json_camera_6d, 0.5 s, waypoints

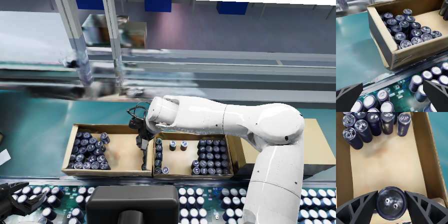R -114 116 826, -45 44 78, 12 -83 55, 35. L -481 279 710, 26 -13 96, 93 31 -21, 90. Camera 951, 3 -69 -73
{"right": {"position": [-0.114, 0.116, 0.826], "rotation": [-0.886, -0.339, -0.318, 0.121, -0.829, 0.545], "gripper": 0.035}, "left": {"position": [-0.481, 0.279, 0.710], "rotation": [0.272, -0.941, -0.201, 0.926, 0.313, -0.210], "gripper": 0.090}}

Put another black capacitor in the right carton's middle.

{"right": {"position": [0.022, 0.131, 0.879], "rotation": [-0.829, -0.522, -0.200, 0.364, -0.775, 0.516], "gripper": 0.022}, "left": {"position": [-0.481, 0.279, 0.710], "rotation": [0.272, -0.941, -0.201, 0.926, 0.313, -0.211], "gripper": 0.090}}
